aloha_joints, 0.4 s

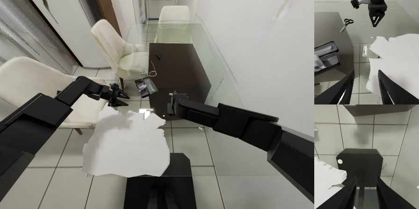R joints -38 20 76 -91 -55 -66 75, 474 -81 49, 0 0 -100, 2 -100 0, 35. L joints 36 -38 -38 63 -2 -79 19, 527 203 122, -3 -84 -54, -100 4 0, 44. Torso joints 20. Base. Camera 220 25 609, 51 0 -86, 1 -100 0
[0.625, -0.656, -0.662, 1.096, -0.036, -1.378, 0.332, 0.44, -0.656, 0.341, 1.335, -1.580, -0.957, -1.148, 1.312, 0.35, 0.020, 0.000, 0.000, 0.000]

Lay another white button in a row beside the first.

[0.625, -0.656, -0.662, 1.096, -0.036, -1.378, 0.332, 0.44, -0.676, 0.544, 1.436, -1.715, -1.044, -0.880, 1.232, 0.35, 0.020, 0.000, 0.000, 0.000]
